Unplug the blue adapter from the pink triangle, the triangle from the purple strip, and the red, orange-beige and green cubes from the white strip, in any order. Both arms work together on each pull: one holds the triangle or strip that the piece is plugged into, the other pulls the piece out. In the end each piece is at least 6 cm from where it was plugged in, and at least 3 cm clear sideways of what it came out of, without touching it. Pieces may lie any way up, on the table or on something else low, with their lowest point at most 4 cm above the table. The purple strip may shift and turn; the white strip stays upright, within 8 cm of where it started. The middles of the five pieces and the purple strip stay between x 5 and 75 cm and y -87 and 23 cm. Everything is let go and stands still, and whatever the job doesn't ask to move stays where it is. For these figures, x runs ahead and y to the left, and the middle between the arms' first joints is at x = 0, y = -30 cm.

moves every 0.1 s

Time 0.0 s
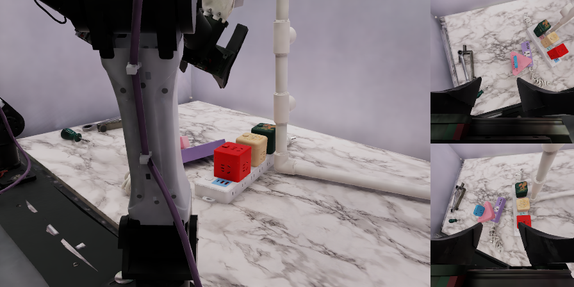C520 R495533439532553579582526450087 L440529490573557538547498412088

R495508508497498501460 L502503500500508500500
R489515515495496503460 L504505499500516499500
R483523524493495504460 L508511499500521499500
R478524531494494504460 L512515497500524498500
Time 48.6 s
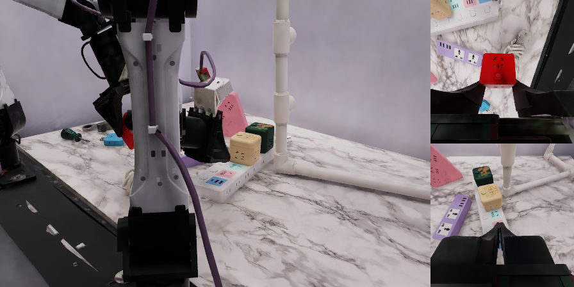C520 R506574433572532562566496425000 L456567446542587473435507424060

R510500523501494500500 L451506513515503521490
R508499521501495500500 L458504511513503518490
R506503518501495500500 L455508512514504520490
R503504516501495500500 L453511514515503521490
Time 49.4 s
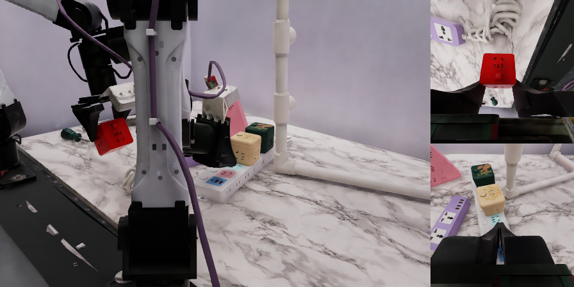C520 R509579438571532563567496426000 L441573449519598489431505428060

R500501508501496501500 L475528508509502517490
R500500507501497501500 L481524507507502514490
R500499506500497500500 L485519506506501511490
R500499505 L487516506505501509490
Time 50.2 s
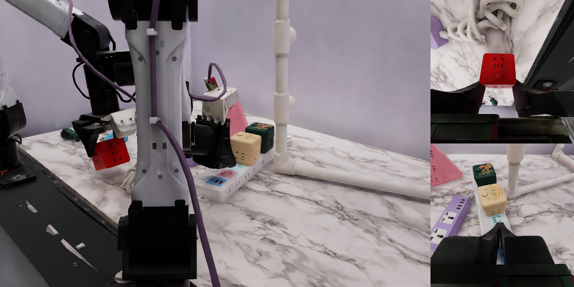C520 R509579439570532564569497427000 L439582450510599494429503430060

R500498504 L485511505504500509490
R500498504 L485508505504500509490
R500498503 L484506505503500509490
R500499502 L484505505503500509490
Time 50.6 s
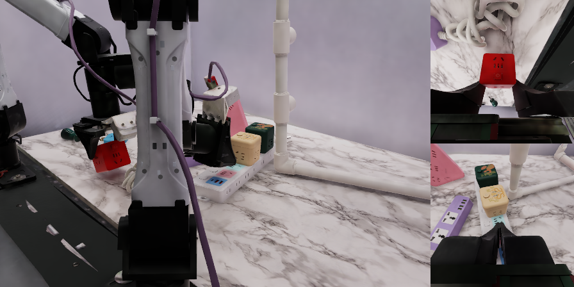C520 R509579440569532565570497428000 L439583450510599495429504430060

L483506504503500509490
L483506505503500509490
L484505504503500509490
L486503503503500507490
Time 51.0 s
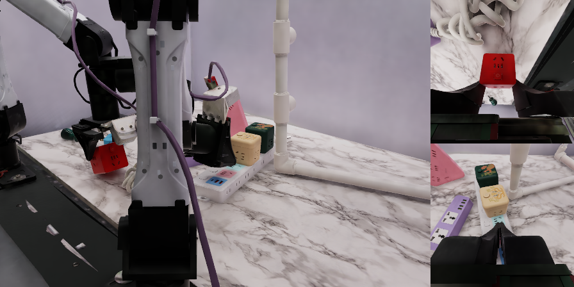C520 R509579440568532565570496429000 L437585451506600497429502430060

L490501502502501505490
L493500501501500503490
L496500501
hold
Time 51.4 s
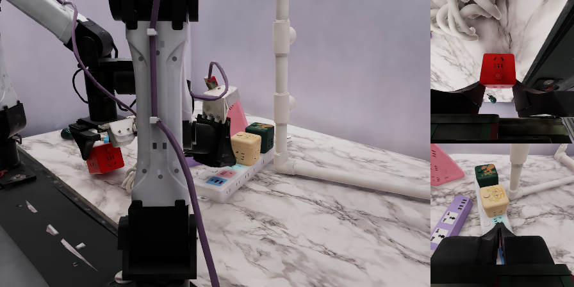C520 R509579440568532565570496429000 L435585451503600498429501430060

hold
hold
hold
L501500500500500500521
L501500500500500500521
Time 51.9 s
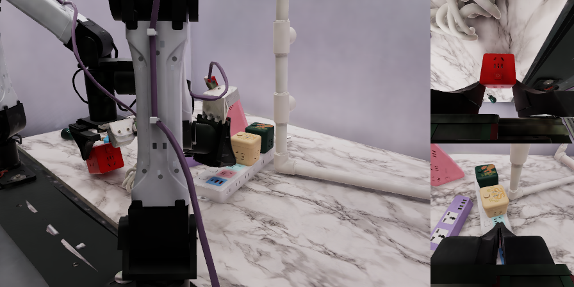C520 R509579440568532565570497429000 L435585451503600498429501430069

L501500499500500500520
hold
hold
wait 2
R500504499 L501484500498500497500
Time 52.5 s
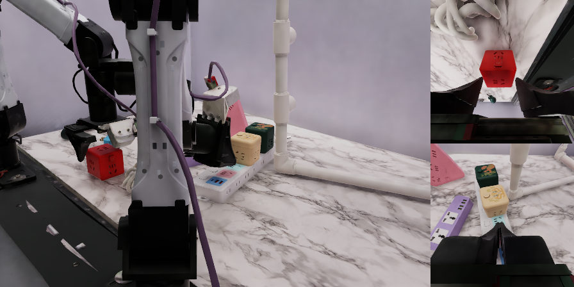C520 R509579440568532565570497429000 L435585451502600498429500430080

R500508499500499500500 L501469500497499495500
R500509498 L502467500496499495500
R500511496 L515459500493499489500
R500513495498498501500 L523460501489497486500
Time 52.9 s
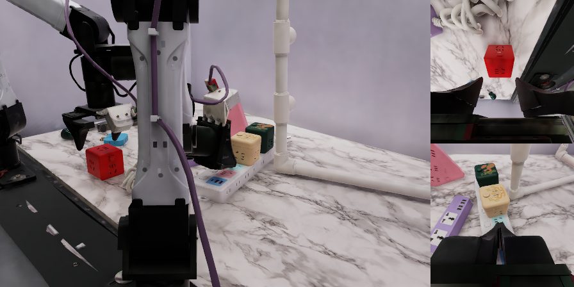C520 R509580441569531566570498428000 L436577452506600496430502428080

R499513494498498501500 L522468501489498488500
R499517491496497501500 L531474500487498484500
R497518490495497501500 L538480499486499482500
R497517491495497500500 L538485499487500483500
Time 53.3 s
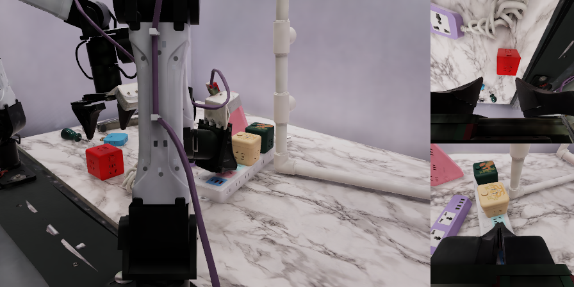C520 R510582441568531566570498428000 L442571453516598488435501424080

R497516491494497500500 L549485499487499479500
R497516490494497500500 L556488498486500478500
R497516489493497500500 L553490499487500479500
R497516489493497500500 L557490501487499478500
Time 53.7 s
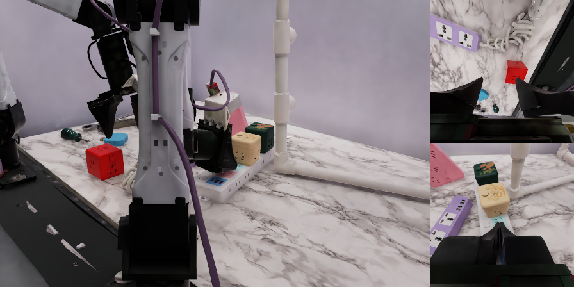C520 R510582441568530566570499428000 L453571454529593479438501422080

R497516489493497500500 L560488500486499476500
R497516490492498500500 L558487500487499476500
R498515490492498500500 L561487501487499475500
R498515491492499500500 L563485501486498474500
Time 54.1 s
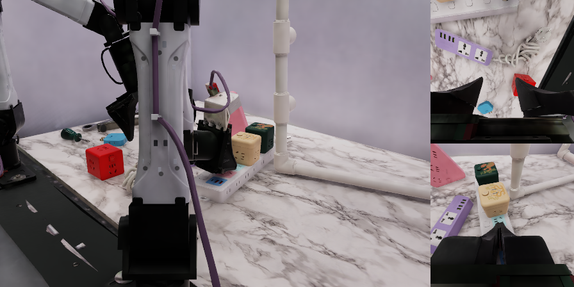C520 R510582441568529567570500429000 L464572455542586471441501420080

R498515491492499500500 L559485501487498476500
R499513491493499500500 L561484502486497475500
R499514491493499500500 L563483502486497474500
R499514492493499500500 L558481502487498475500
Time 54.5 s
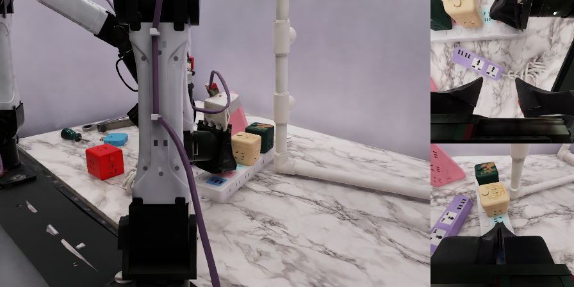C520 R510582440568529568571500429000 L477573455555575464445500416080

R499513492493500500500 L560482503487498474500
R499514492492500500500 L561481503486498473500
R499514492492500500500 L555481502488498474500
R499514492492500500500 L552482502488498475500
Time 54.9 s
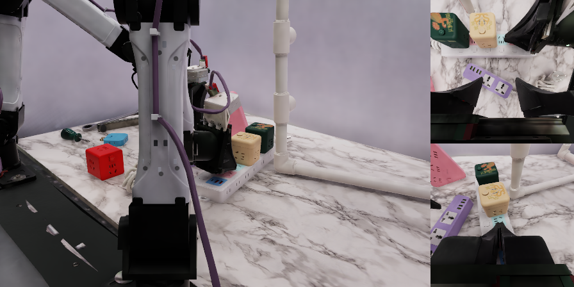C520 R509582440568529568571500429000 L491574456568562460449499414080

R499514492492500500500 L546482501489499476500
R499514492492500500500 L541484501490499478500
R499513492493499500500 L535487502491499480500
R499514492492499501500 L525486501494500484500
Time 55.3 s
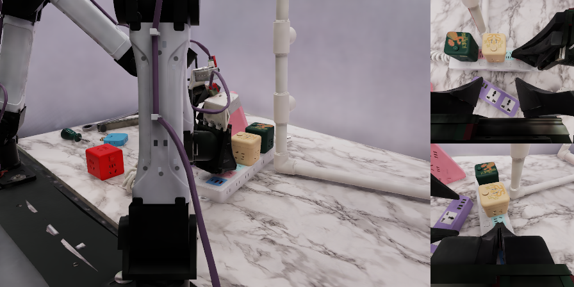C520 R509582440568529568571500429000 L501574456576549457452498412080

R499513492492500500500 L520486500495500485500
R499514492492500500500 L516487500496501486500
R499514492492500500500 L514491499496501487500
R499514492493500500500 L512495498496501488500
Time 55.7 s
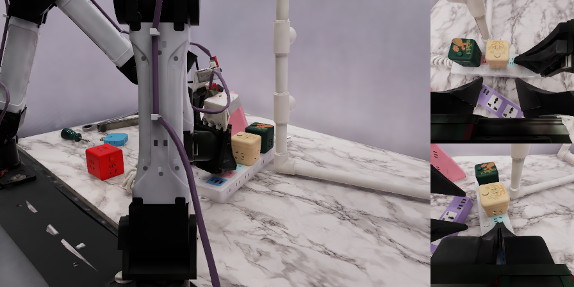C520 R509582440568529568571500429000 L504575456580542457454497411080

R499514492493500500500 L511495498497501488500
R499513492492500501500 L512493498497501488500
R499513492492500501500 L512491497498502488500
R499514492492500501500 L510488498498502489500
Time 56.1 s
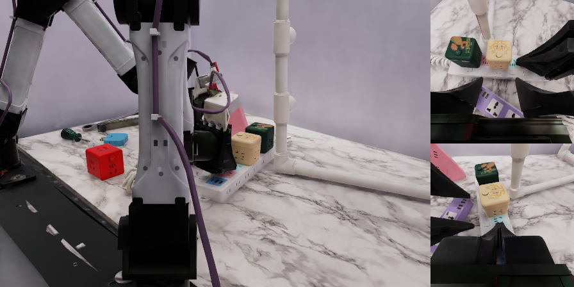C520 R509582440568529568571500429000 L506577456582538458455496411080

R499514492493500500500 L507487497499503490500
R499513492493500500500 L505486498499503491500
R499514492492500500500 L505487498500503492500
R499513492492500500500 L504489498500503493500
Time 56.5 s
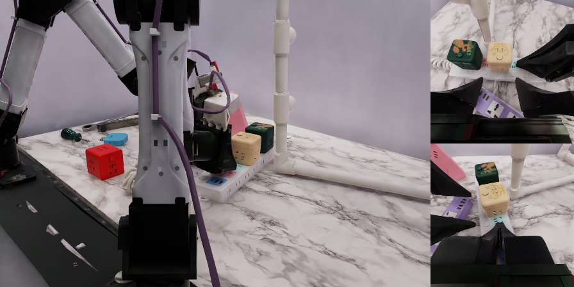C520 R509582440568529568571500429000 L507576456583536457455497411080

R499514492492500500500 L503490498500503494500
R499514492493500500500 L503491498500502494500
R499514492493500501500 L502493499500502496500
R499514492492499501500 L501495500500501497500
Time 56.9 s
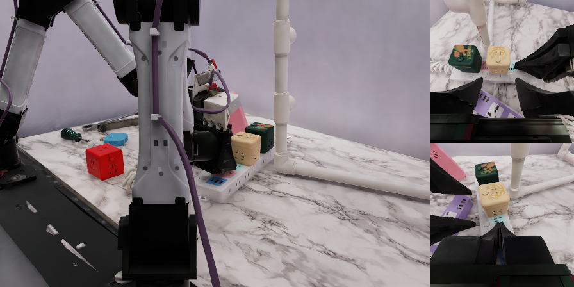C520 R509582440568529568571500429000 L507575455583532455453498412080

R499514492492500500500 L501497501
R499514492492500500500 L501498502
R499514492492500500500 L500500503
R499514492492500500500 L500501503
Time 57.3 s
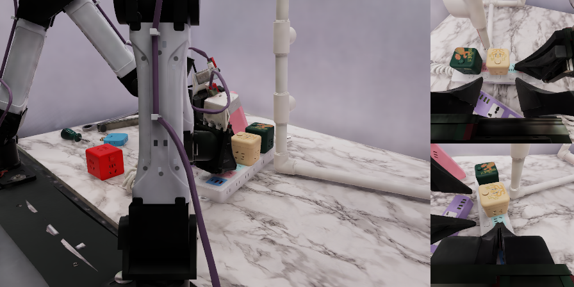C520 R509582440568529568571500429000 L507574454583531454452499412080

R499514492493500501500 L500501502
R499514492493500501500
R499514492492500500500
R499513492492500500500
R499513492492500500500 L510503495
R499514492492500500500 L521505491500498501500
R498518489490499501500 L528507487
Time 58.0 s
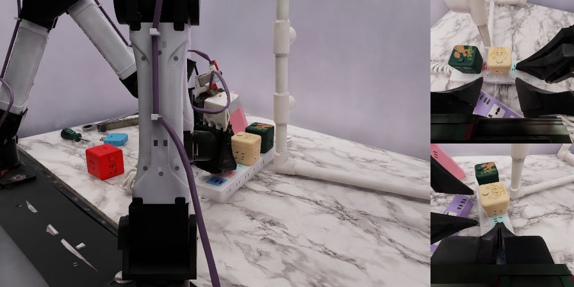C520 R509582440568529568571500429000 L509576455583532455453498412080

R498523486487499501500 L533503486
R497528484485499501500 L529499486
R497532481482498501500 L527497490502498498500
R496537478480498501500 L522497494502497498500
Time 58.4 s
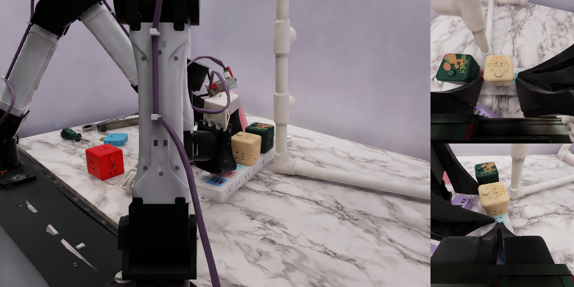C520 R509582440568529568571500429000 L516579451583532455453498412080

R496541475477497502500 L518497495501498498500
R495546473475497502500 L514497496
R495550470472497502500 L512495496
R495550470473497502500 L511493497501498498460
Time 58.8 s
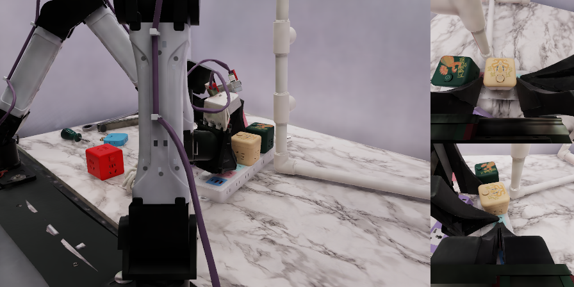C520 R509582440568530567571499429000 L518580450583533455453497412074

R495550470473497502500 L510492497502498498460
R495549470474497502500 L509492497502499498460
R495549470474497502500 L510492499502498497460
R495549470474497502500 L510492499502498497460
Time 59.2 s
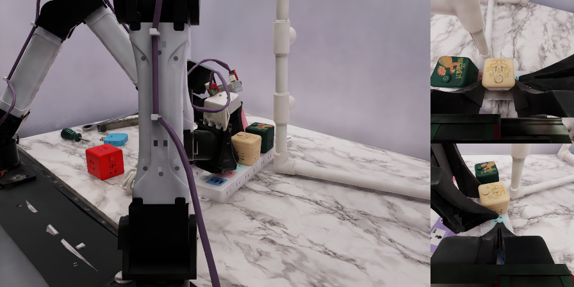C520 R510582440568530567571499429000 L518580449583533454453496412058

R495550470474497502500 L509492499502498497460
R495550470474497502500 L510484500503498494490
R495549470474497502500 L510476501503499491490
R495549470474497502500 L512466501503499488490
R495550470474497502500 L514459501503499486490
R495550470474497502500 L515456501504499485490
R495550470474497502500 L516451501506500483490
R495549470474497502500 L517447502507500481490
R495549470474497502500 L518443501508501479490
R495549470474497502500 L518443502508501479490
R495550470474497502500 L518440502505500480490
R495550470474497502500 L519437502502499481490
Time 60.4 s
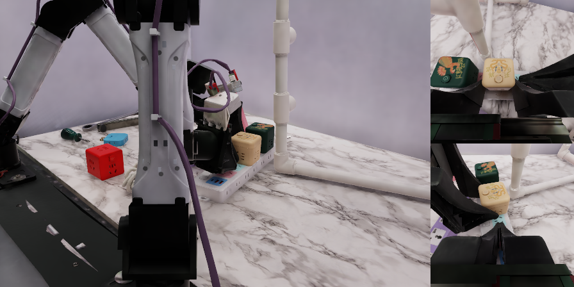C520 R510582440568530567571499429000 L518580449583533454453496412058

R495549470474497502500 L519435501500498482490
R495549470474497502500 L520432501503499479490
R495549470474497502500 L520429501506500477490
R495550470474497502500 L520429501506500476490
R495549470474497502500 L520429501506500477490
R495549470474497502500 L520429501506500477490
R495549470474497502500 L520429501506500477490
R495549470474497502500 L520429501506500477490
R495549470474497502500 L520429501506500477490
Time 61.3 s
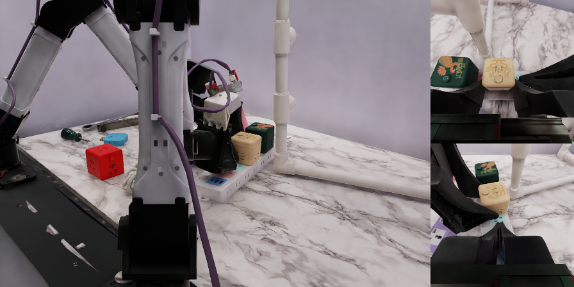C520 R510582440568530567571499429000 L518580449583533455453496412058

R495550470474497502500 L520430501506500477490
R495549470474497502500 L519431502505501477490
R495549470474497502500 L519431502505501477490
R495549470474497502500 L519432501504502477490
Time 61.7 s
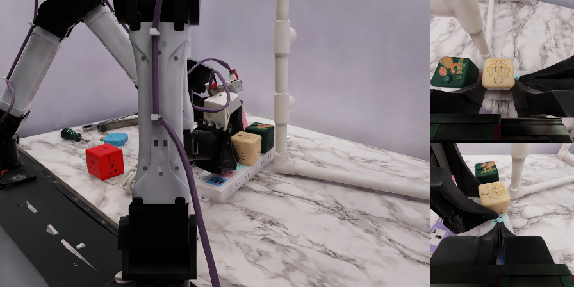C520 R510582440568530567571499429000 L518580449583535456454499411058

R495550470474497502500 L519433501503502477490
R495550470474497502500 L519435501502502477490
R494549470474497502500 L517442501502502478490
R494549470474496502500 L500506500
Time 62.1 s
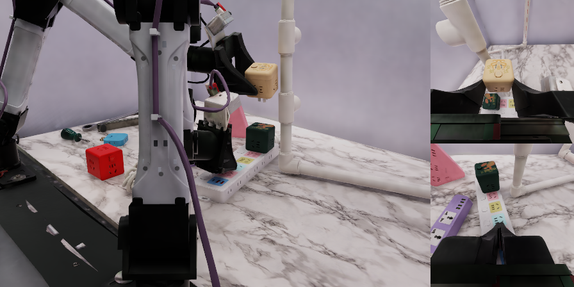C520 R510582440568530567571499429000 L525534449589496455457527414058

R494549470474496502500 L492588500496500521490
R494549470474496502500 L494635501493499537490
R494550470474497502500 L494636502493498539490
R494549470474496502500 L493614501494498534490
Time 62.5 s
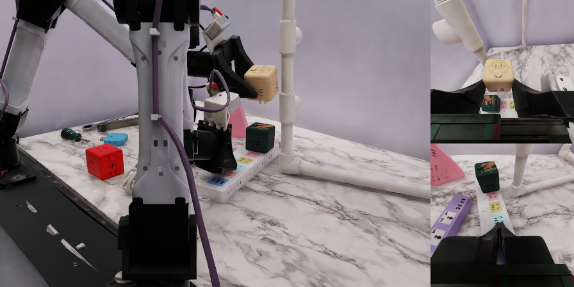C520 R510582440568530567571499429000 L525545449589501454455523414058

R494549470474496502500 L493583501496498526490
R494549470474496502500 L495555501497498518490
R494549470474497502500 L496534502498498512490
R494550470474496502500 L497520502499499508490
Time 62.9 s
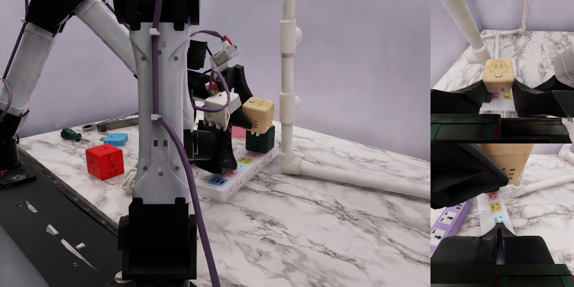C520 R510582440568530567571499429000 L524559449588514455453514413058

R494550470474496502500 L498512501499499505490
R494549470474496502500 L498507500499500503490
R494550470474497502500 L499503499
R494550470474497502500
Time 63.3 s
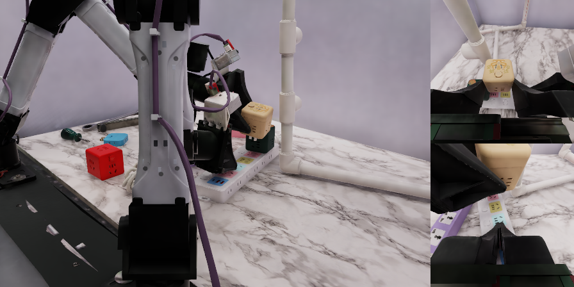C520 R510582440568530567571499429000 L524562449588517455453511412058

R494549470474496502500
R494549470474496502500
R494549470474497502500
R495537478480497502500 L487495506503501505490
R497525485486498501500 L474491512505501510490
R497524485487498501500 L475489510505501509490
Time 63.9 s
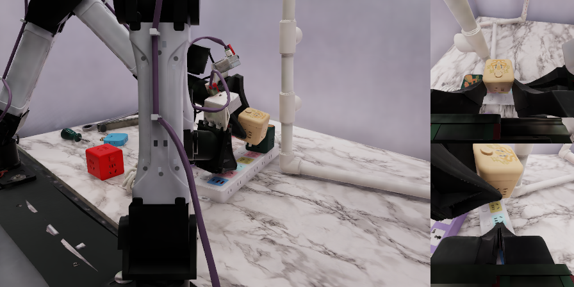C520 R510582440568530567571499429000 L520566450586525456453507412058

R498516491491499501500 L467482514508502509490
R499506496496500501500 L464479515509503508490
R499500500499500500500 L459486514510503510490
R499489500 L454493515510504513490
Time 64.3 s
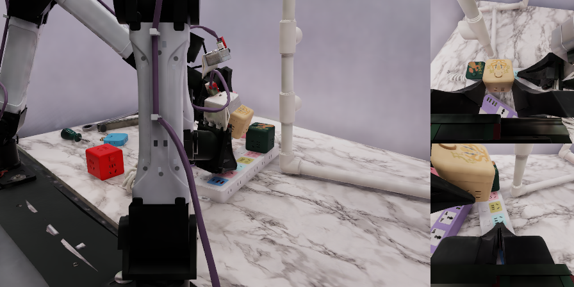C520 R510582440568530567571499429000 L511563455583537458452508412058

R499479500 L452498515510504515490
R499472499 L453501514509504515490
R500468502 L451502514509504516490
R500464507504501500500 L449502515510504516490
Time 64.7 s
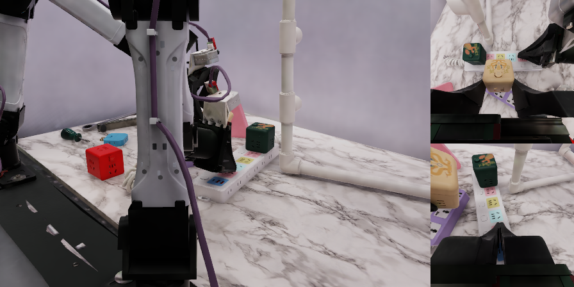C520 R509582437567537565572492431000 L499566459575553460449507414058

R500461512507501500500 L451502515509503515490
R504459520510501500500 L450502516510503515490
R507457526511502500500 L449502517510503516490
R509458529512502500500 L451502515510503516490
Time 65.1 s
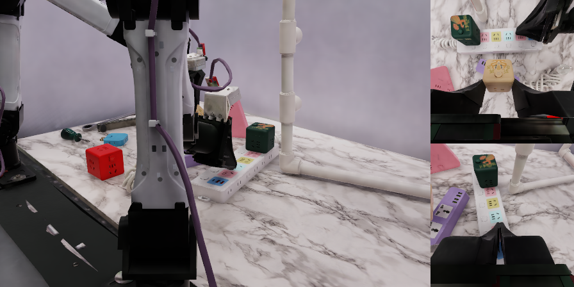C520 R510579438566539564572490431000 L487569464565567464447505415058

R512462532512502500500 L449503515510503517490
R514468534512502500500 L449503516510504517490
R514474534511501499500 L453501515509504515490
R514479535510501499500 L452501516510503515490
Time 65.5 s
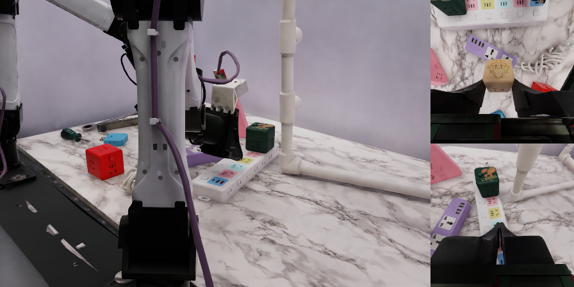C520 R513578443566539564572491431000 L474573468551580469446503416058

R514478536510501499500 L451502516510503516490
R513474536512501499500 L454502514509503515490
R513472537513501499500 L457510512509503516490
R512474533513501499500 L461516509508503516490
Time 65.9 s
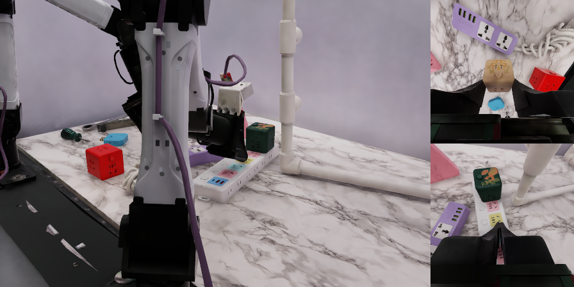C520 R516580449566541563572490431000 L464576473540589476444503417058

R511474532513501499500 L466517507507503515490
R509472528513501498500 L474512505505503512490
R508471527514501498500 L481513503503503510490
R507472525514501498500 L486515501502502508490
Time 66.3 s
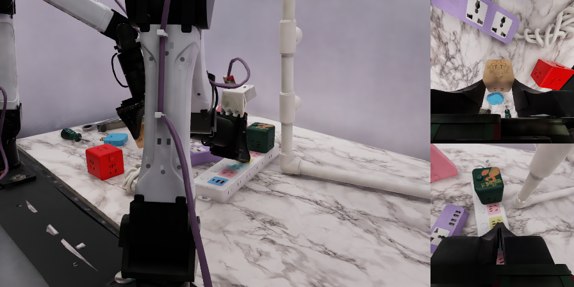C520 R518582451566541563572490432000 L459580475532593481444503417058

R507474525514502498500 L487517499501502508490
R506476522513502499500 L489516498501502507490
R506477521513502499500 L493512499501502505490
R505480518512502499500 L496507499501502504490
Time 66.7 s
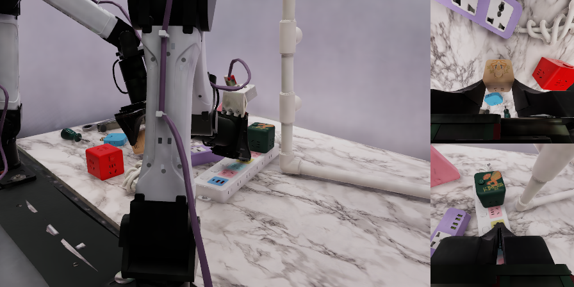C520 R518582454566539564572491431000 L457584476527595483444501417058

R505483517511502499500 L496504498500502503490
R504486516510502499500 L496503497500502503490
R504486514509502499500 L496501497499502502490
R503486513509501499500 L496501497
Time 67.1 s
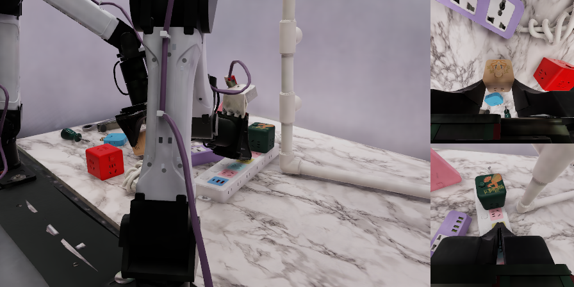C520 R519582455566537565572493431000 L457585476527595483444501417058

R503486512508501500500 L495501496499502502490
R503486511507501500500 L495501496499502502490
R503486511507501500500 L495501497499502502490
R503486511507501500500 L495501497
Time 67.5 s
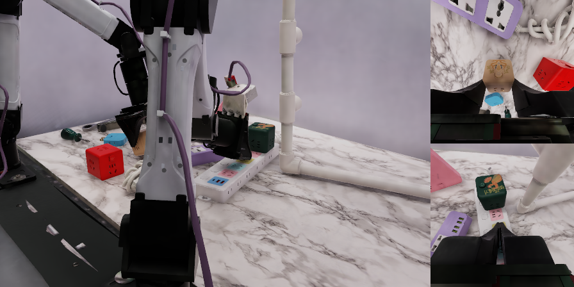C520 R519582455566536565572494431000 L457585476526595483443501418058

R503486510507501500500 L495501498
R502487509506501500500 L496501498
R501487507506501500500 L498500498
R501487507505501499500
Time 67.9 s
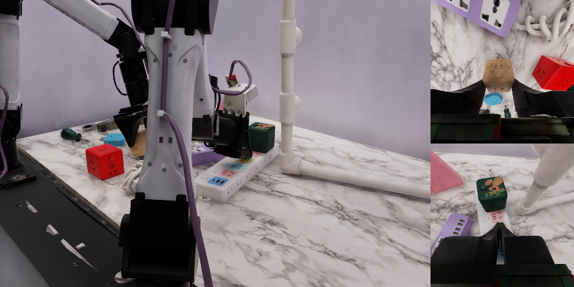C520 R519581456566535566572495430000 L456585475525595482442500418058

R501489505505501499500
R501491503504501500500
R500495501
R500497500
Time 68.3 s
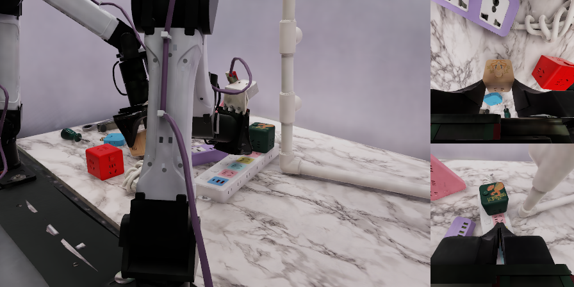C520 R519580458567533567572497430000 L456585475525595482442500418058

R500497499
R501498499
R500498499
R500498499
R500498499
R500498499
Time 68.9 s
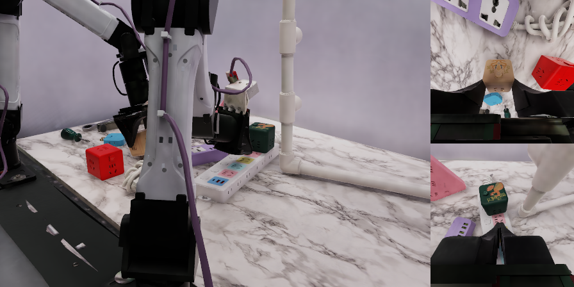C520 R520580458567533567571498430000 L456585475525595482442500418058

R500498500
R500498500
hold
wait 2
L501500501500500500523
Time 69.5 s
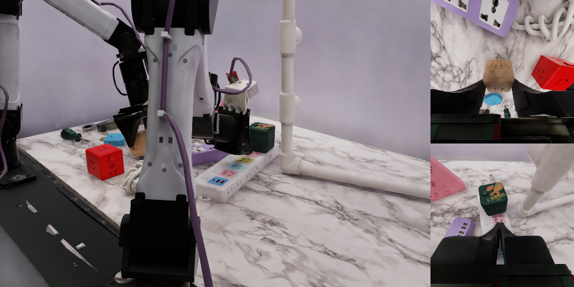C520 R520580458567533566571497430000 L456585475525595482442500418058

L501500501500500500523
L501500501500500500522
hold
hold
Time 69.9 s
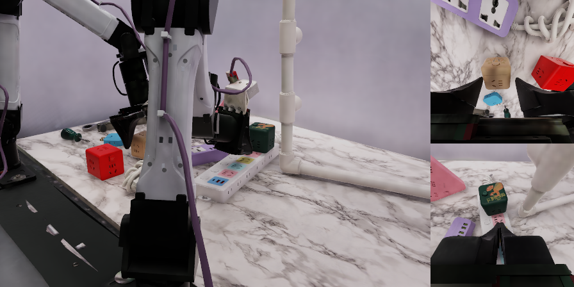C520 R520579458567533566571497430000 L456585475525595482442499418080

hold
hold
L496483504499499498500
L492467507498499496500
L505454508494499490500
